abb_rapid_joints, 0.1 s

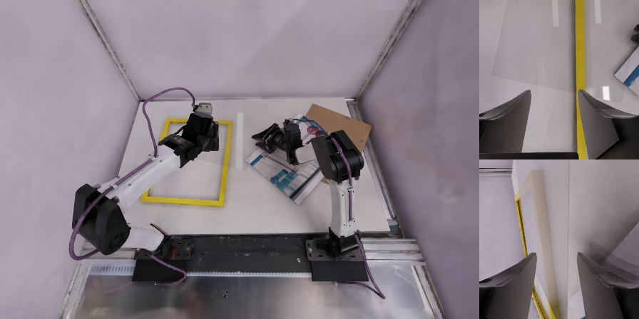R joints 17 128 62 42 -26 69, 468 -44 38, 65 67 -37, -12 -39 -91, 47. L joints -30 83 65 -25 -20 -18, 359 152 187, 77 -5 -64, -6 -100 0, 56. Camera -120 10 856, 51 3 -86, 1 -100 -3
T_ROB_R: MoveAbsJ [17.5,128.1,61.9,42.1,-25.6,69.2], vmax, fine, tool0;
T_ROB_R: g_MoveTo 47.1;
T_ROB_L: MoveAbsJ [-30.2,82.8,64.6,-24.8,-20.4,-17.9], vmax, fine, tool0;
T_ROB_L: g_MoveTo 55.5;

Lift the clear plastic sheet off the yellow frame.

T_ROB_R: MoveAbsJ [18.3,129.7,65.1,40.3,-25.0,69.5], vmax, fine, tool0;
T_ROB_R: g_MoveTo 46.4;
